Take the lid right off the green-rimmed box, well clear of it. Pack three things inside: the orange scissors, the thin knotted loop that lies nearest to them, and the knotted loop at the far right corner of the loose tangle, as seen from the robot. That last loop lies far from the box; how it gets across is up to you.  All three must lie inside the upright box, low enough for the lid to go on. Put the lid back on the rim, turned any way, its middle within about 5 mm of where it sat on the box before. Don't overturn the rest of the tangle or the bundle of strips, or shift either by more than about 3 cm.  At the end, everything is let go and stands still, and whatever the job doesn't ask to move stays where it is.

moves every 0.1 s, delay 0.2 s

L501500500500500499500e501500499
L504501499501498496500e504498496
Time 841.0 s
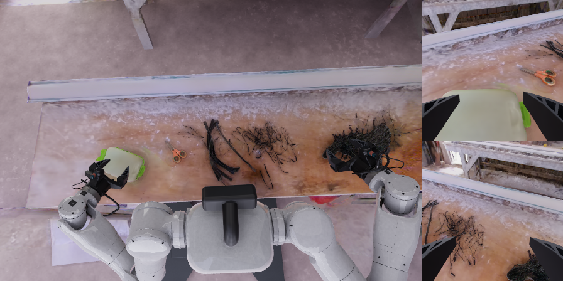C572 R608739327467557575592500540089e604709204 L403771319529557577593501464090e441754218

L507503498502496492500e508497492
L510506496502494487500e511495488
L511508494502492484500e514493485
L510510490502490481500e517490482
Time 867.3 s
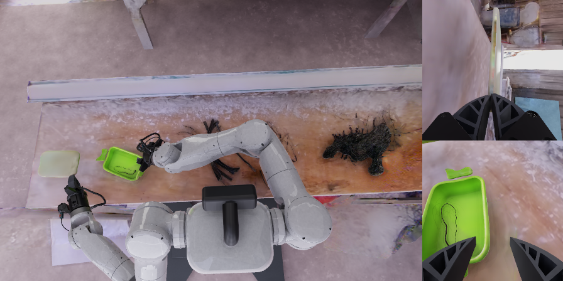C572 R423790334438573530549506587042e534711324 L351783310456524586489403522008e444748209

R555511511503517498500e520491506
R550509506501515498500e517493505
R539507503500511499500e513494503
R524505501500506499500e508497502
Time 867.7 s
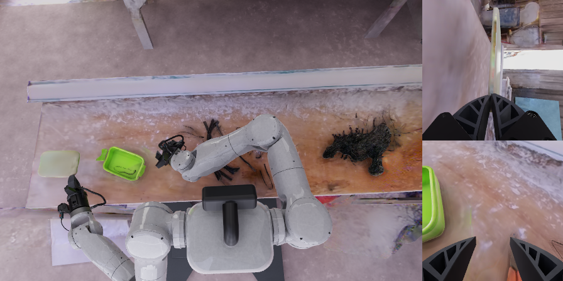C572 R444793340448570549570501571042e542707328 L351783310456524586489403522008e444748209

R511503500e503499501
R503501500
hold
hold
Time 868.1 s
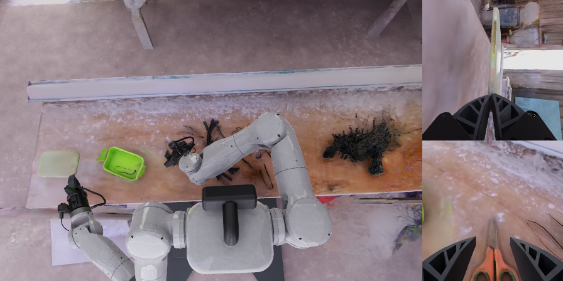C572 R452795341453571553575500566042e545706328 L351783310456524586489403522008e444748209

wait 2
R501507499
R501513499
R501516498
R499516497
R499515497
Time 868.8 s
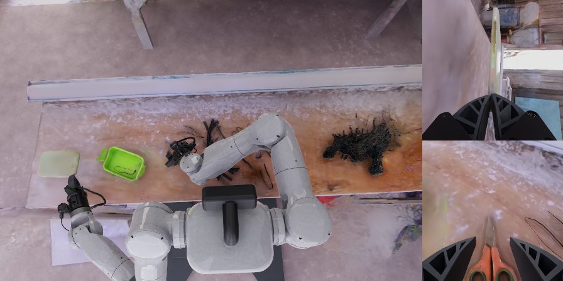C572 R453798342454570554576500565042e545707328 L351783310456524586489403522008e444748209

R499514497
R499511497
R499508497
R498506498
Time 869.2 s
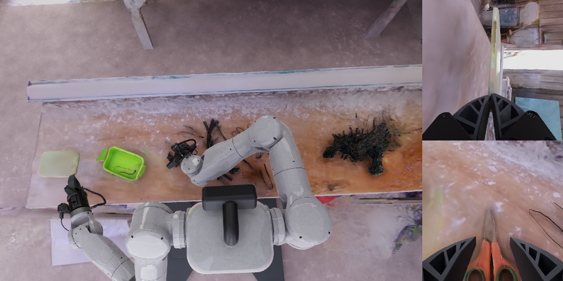C572 R453803341454571554576500565042e544711327 L351783310456524586489403522008e444748209

R498504498500500499460
R498502498500500499460
R499501498500499500473
R499502498499499500478
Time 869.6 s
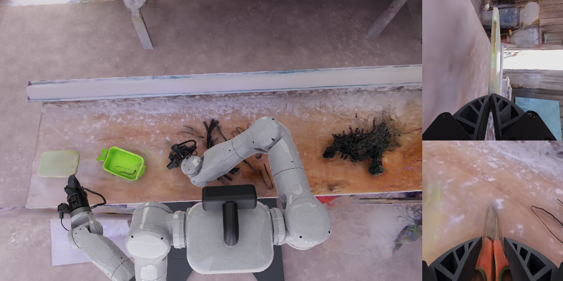C572 R453805341454571554576500565026e543712327 L351783310456524586489403522008e444748209

R499502498499499500478
R500502498500500500478
R500496498
R501490498
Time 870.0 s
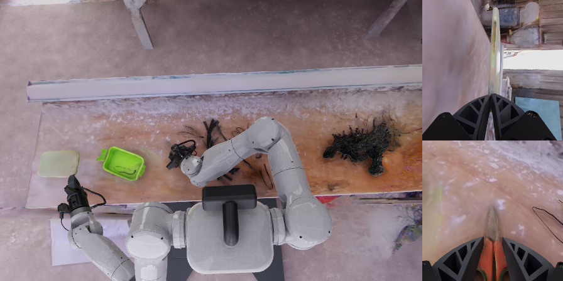C572 R453805341454570554576500565023e543712327 L351783310456524586489403522008e444748209

R500485499
R499482503
R499482502
R499483502
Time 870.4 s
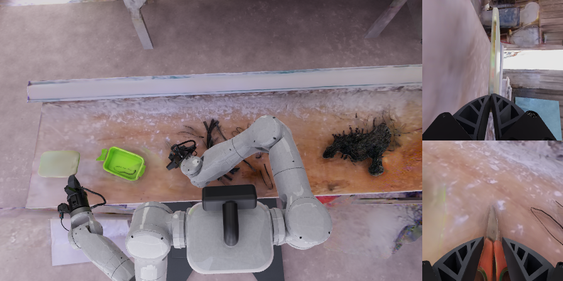C572 R453802340454571553576500566023e544710328 L351783310456524586489403522008e444748209

R498489502
R499495502
R500497501
R499497502
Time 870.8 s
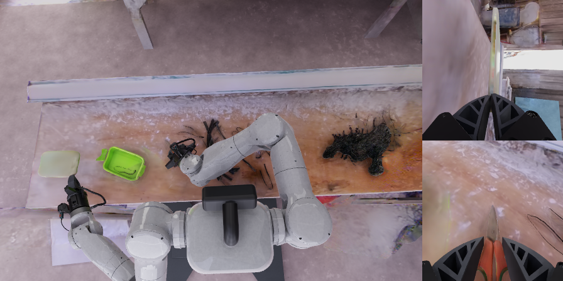C572 R453797340454571553576500566023e545707328 L351783310456524586489403522008e444748209

R499497502
R499497502
R500498502
hold
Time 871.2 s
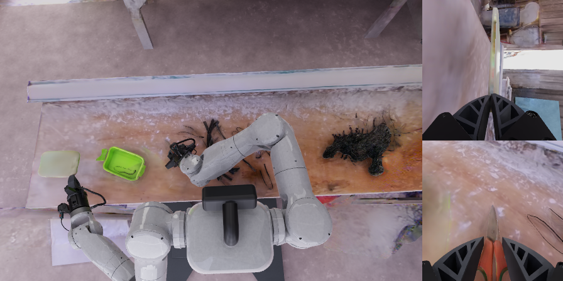C572 R453797340454571553575500566023e545707328 L351783310456524586489403522008e444748209

hold
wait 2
R492499499499498501490e498502499
R472496496498495504490e493507498
R448492492496491507490e486515495
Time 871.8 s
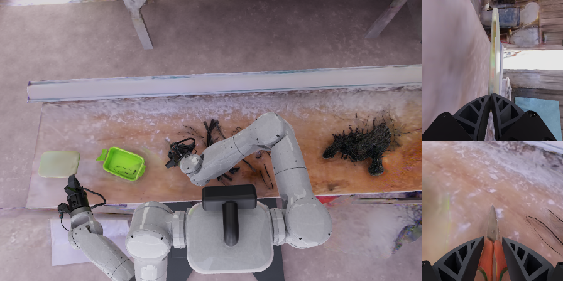C572 R452797341453571553575500566023e544707328 L351783310456524586489403522008e444748209

R430488485494487510490e480521491
R423484483492486512490e477524488
R424483481489486511490e475526485
R430483480487487511490e474527482
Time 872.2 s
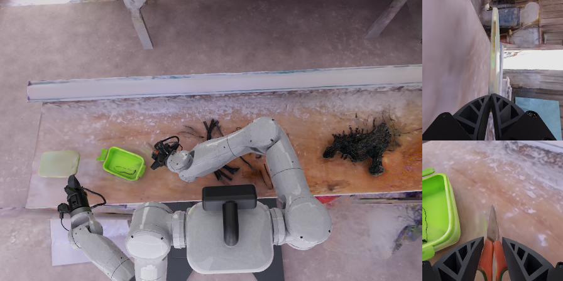C572 R431792336439568540564512576023e539713325 L351783310456524586489403522008e444748209

R442485481485489510490e475525481
R456490482483491507490e477521481
R467493483484493506490e480517482
R478496486487496504490e485513485
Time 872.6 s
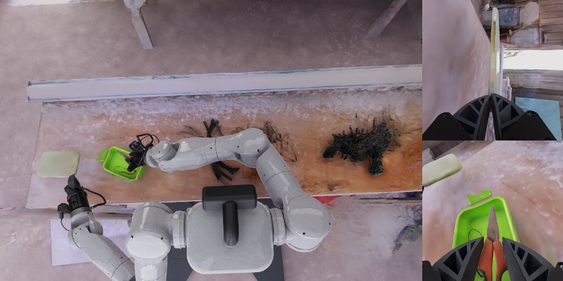C572 R405786327424564514545535582023e530722319 L351783310456524586489403522008e444748209

R488499490491498502490e491508490
R494499495496499502490e496504496
R498500497
R499500497
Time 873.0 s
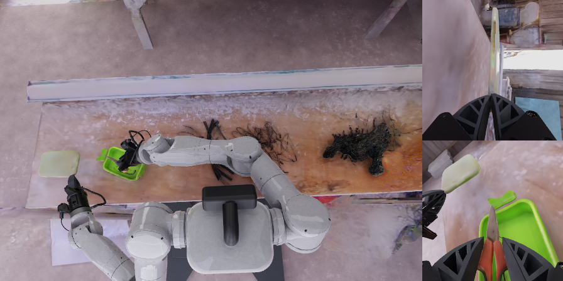C572 R398785323421561500538549578023e525727314 L351783310456524586489403522008e444748209

R499500498
R499500497
R499500497
R499500498
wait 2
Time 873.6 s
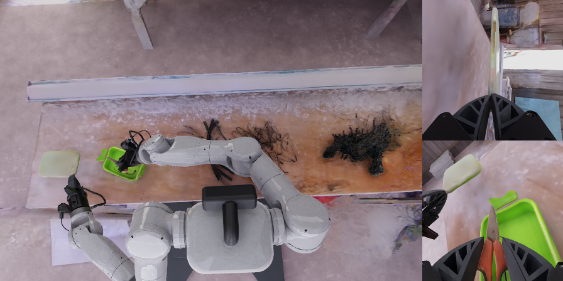C572 R397785323421561499538550578023e524727313 L351783310456524586489403522007e444748209

R500506499
R499512499
R500517500
R501517500
R501517500
R501510500
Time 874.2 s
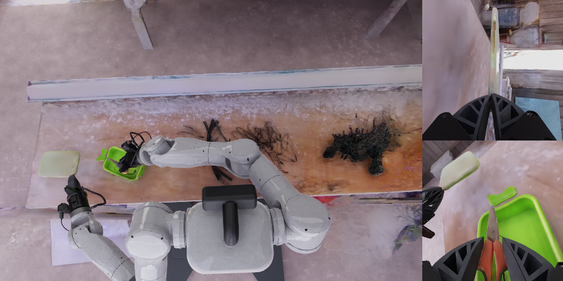C572 R397789322420560499537550578023e524729312 L351783310456524586489403522007e444748209

R500510500
R500513500
R501517499
R501517500
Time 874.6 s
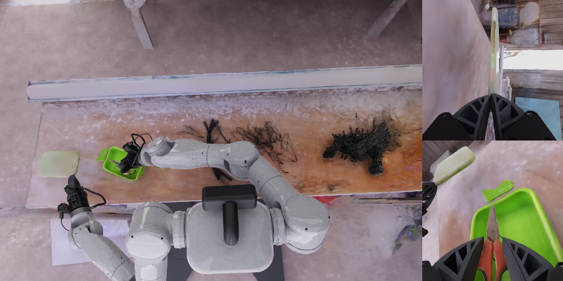C572 R397793322420560499537550578023e522730310 L351783310456524586489403522007e444748209

R500516500
R500510500
R501505500500500499514
R501502500500500499510
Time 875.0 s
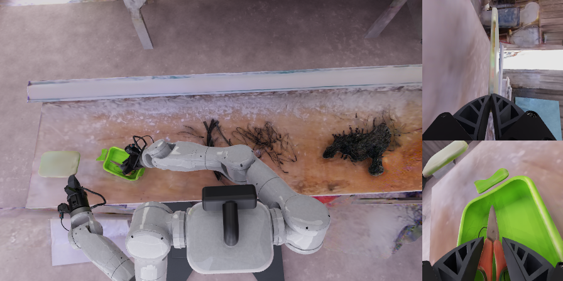C572 R397799322420561499537550578023e520732308 L351783310456524586489403522007e444748209

R501502500500500499508e500505496
Re500505496
R502495501
R504490502
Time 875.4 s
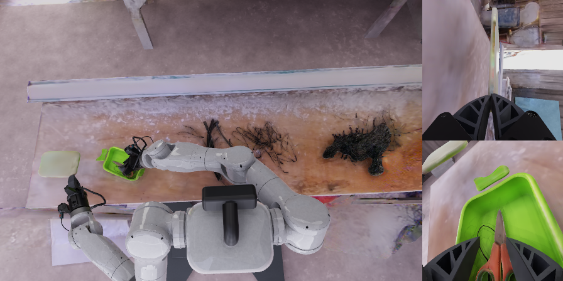C572 R397799322421561499537550578033e520732307 L351783310456524586489403522007e444748209

R505486502
R505485502
R504487502
R502486502501500500508
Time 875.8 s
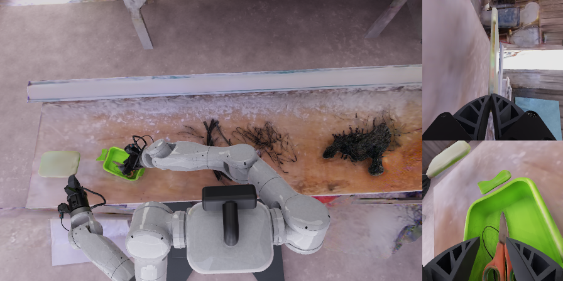C572 R398796321421561499538551578033e523732309 L351783310456524586489403522007e444748209

R501485502500500500508
R500484502
R501484503
R501486503
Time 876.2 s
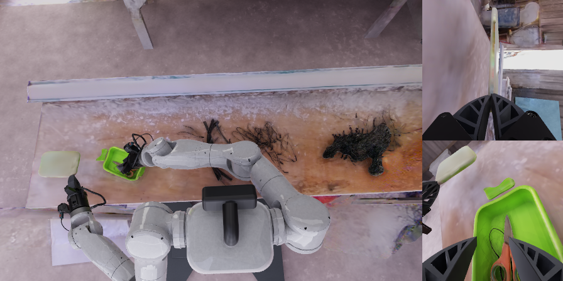C572 R398790321421561498538551577040e525731311 L351783310456524586489403522007e444748209

R501492503
R501497503
R501499503
R501499503
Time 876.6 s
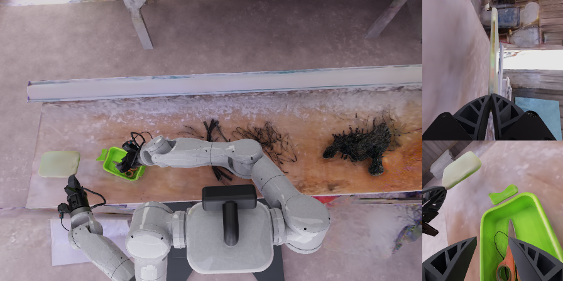C572 R398786321421561498538551577040e526730313 L351783310456524586489403522007e444748209

R501499503
R501499502
hold
hold
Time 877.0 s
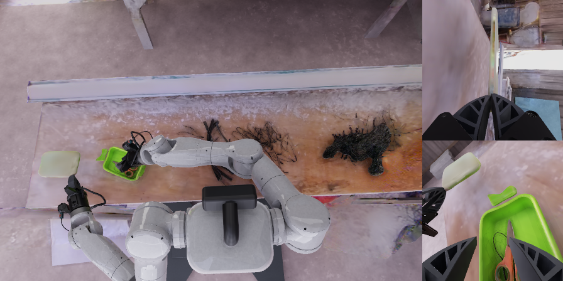C572 R399786322421561499538551577040e526730313 L351783310456524586489403522007e444748209

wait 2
R503502504503499500500e502498503
R513505514508497499500e510493510
R529509528514496498500e522484519
R546514540519494497500e533475527
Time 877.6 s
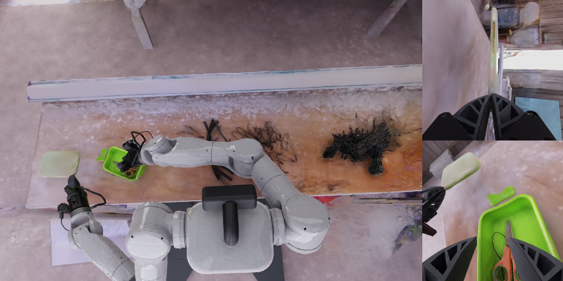C572 R400787323421561499537548579040e528729314 L351783310456524586489403522007e444748209

R563518546521492494500e541467529
R578519550521492492500e546460527
R588517548518492492500e549455523
R595514543514494491500e550453516
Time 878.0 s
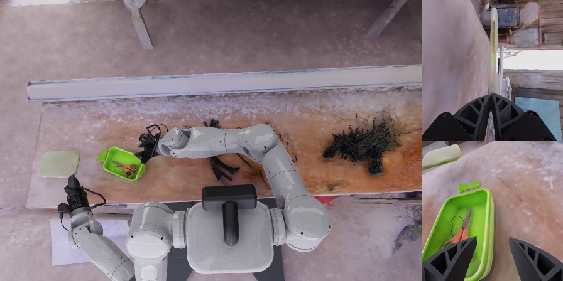C572 R419792339423564509531524592040e541719324 L351783310456524586489403522007e444748209

R594509537510496492500e547455509
R584504527507497493500e541460503
R566501518504498495500e531469499
R540499508502499497500e519481498
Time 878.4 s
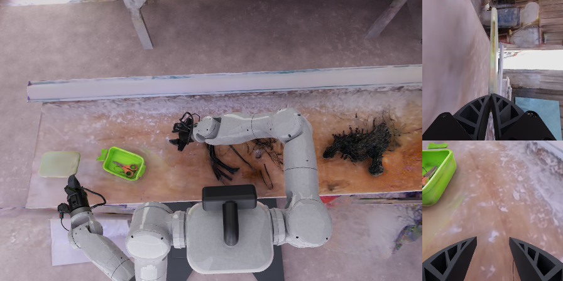C572 R455796356429569515524504597040e559702330 L351783310456524586489403522007e444748209

R517500503e507492499
R503499500
hold
hold
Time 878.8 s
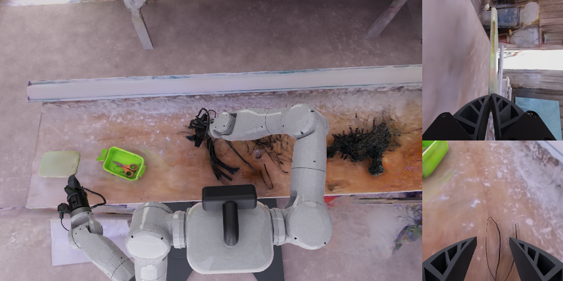C572 R469796359431571516523500597040e566695330 L351783310456524586489403522007e444748209

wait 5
R500506500
R500512500500499500500
R500517499
R500517499500499500500
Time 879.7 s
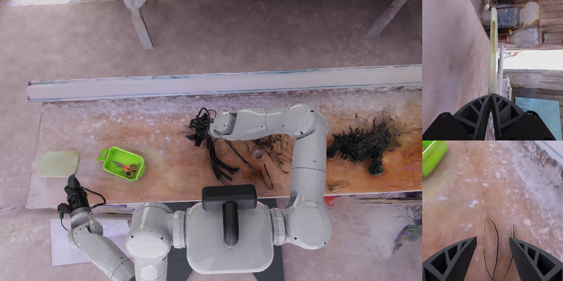C572 R469797360431571516523500597040e566695330 L351783310456524586489403522007e444748209

R500516498
R501515499500499500500
R500511499
R500508499
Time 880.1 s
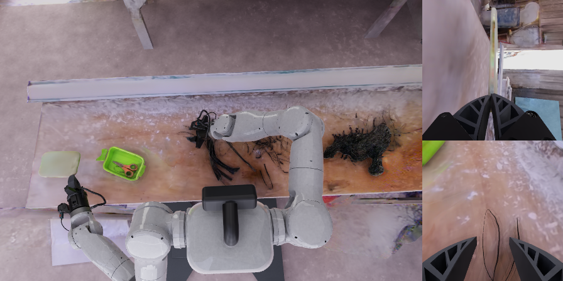C572 R469803360431570516522500598040e564699330 L351783310456524586489403522007e444748209

R499504499499499500460
R500503499499499500460
R500502500500500500475
R500502498500500500495
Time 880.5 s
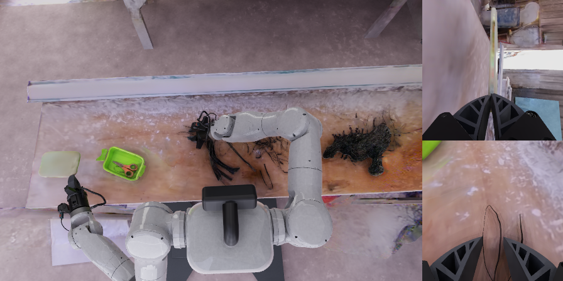C572 R469805360431570515521500598016e564701330 L351783310456524586489403522007e444748209

R500502498
R500502498
R500495499
R500489499
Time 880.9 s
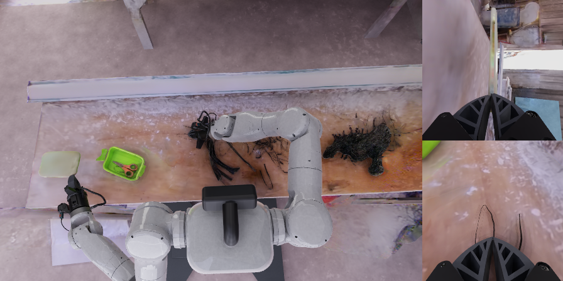C572 R469805360431570515521500598000e564701330 L351783310456524586489403522007e444748209

R501484501
R500483503
R500483503
R500483502
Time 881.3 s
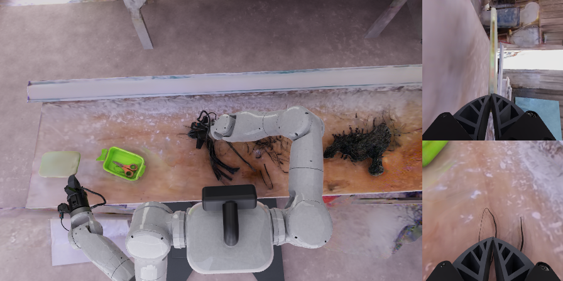C572 R469802359431571514520500598000e565698330 L351783310456524586489403522007e444748209

R500483502
R500486502
R500492503
R501496502
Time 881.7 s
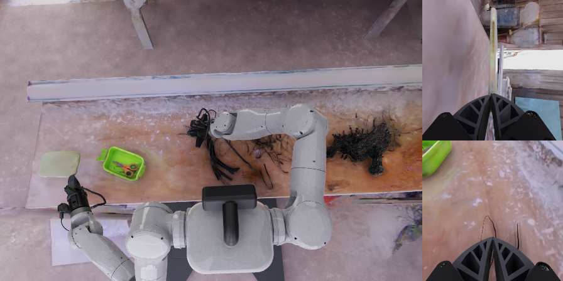C572 R469796359431571514520500598000e566694330 L351783310456524586489403522007e444748209

R501498502
R500498502
R500498502
R500498502
R500498502
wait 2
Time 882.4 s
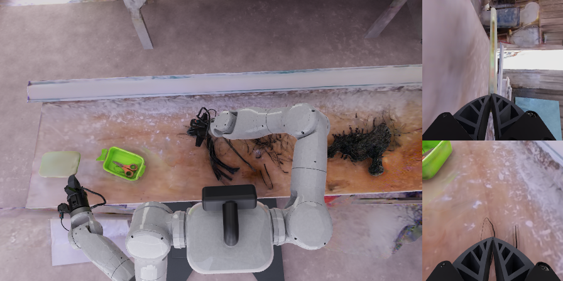C572 R469795359431571514520500598000e567693330 L351783310456524586489403522007e444748209

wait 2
R500502498500501500517
R499505496500501500517
R498507493500501500530
R497508492500501500520
R497509492499500500515
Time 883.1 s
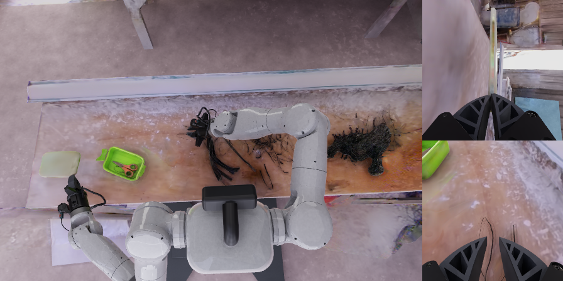C572 R469795360431571516522499597020e567694330 L351783310456524586489403522007e444748209

R498510494499500500506
R499510497
R499510497
R499509498
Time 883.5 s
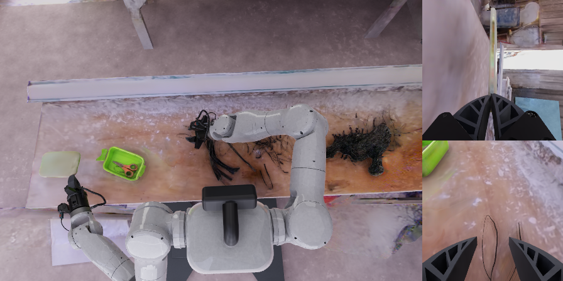C572 R469798358431571517524500597039e566696330 L351783310456524586489403522007e444748209

R499509498
R499508497
R499507497
R500507497
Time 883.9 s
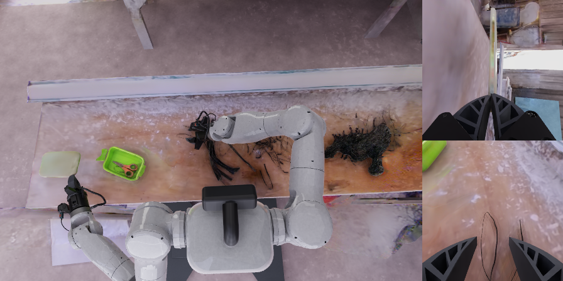C572 R469801358431571517524500597039e565698330 L351783310456524586489403522007e444748209

R500506498
R499506497
R499506497
R499506497
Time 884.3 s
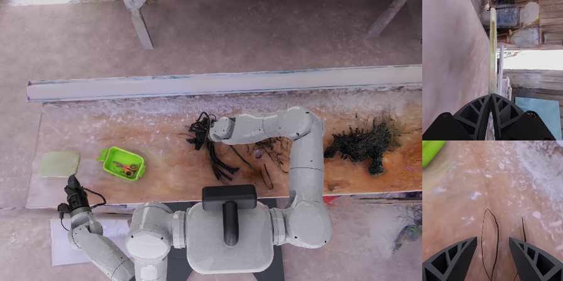C572 R469802358431571517524500597040e565699330 L351783310456524586489403522007e444748209

R500506498
R499506498
R499506497
R499505497
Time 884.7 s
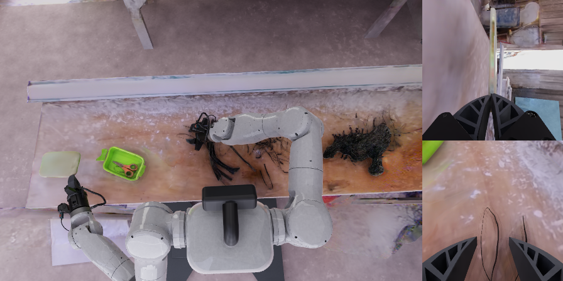C572 R469804358431571517524500597040e564700330 L351783310456524586489403522007e444748209

R499505497
R499506497
R499505497
R500504497500499500461
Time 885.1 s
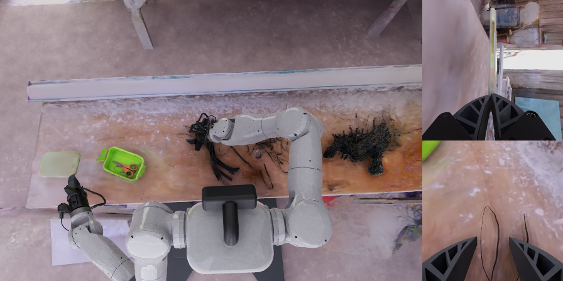C572 R468805358431571517524500597040e564701330 L351783310456524586489403522007e444748209

R500503497500499500461
R500503497500499500476
R499502497500499500480
R499502497499500500480
